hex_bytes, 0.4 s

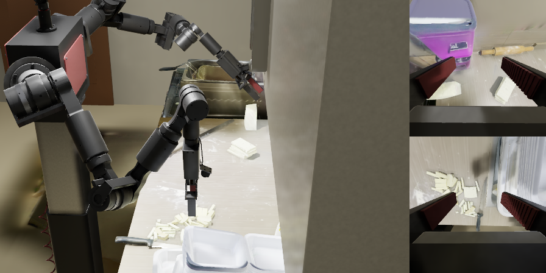R -34 968 1346, 1 100 2, -4 2 -100, 86. L 218 920 2019, 70 68 -23, -23 -10 -97, 86. Camera 1111, 0 48 88, 100 0 0

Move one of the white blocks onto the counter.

80080080080080080000079FAF89BD5DB954A75000
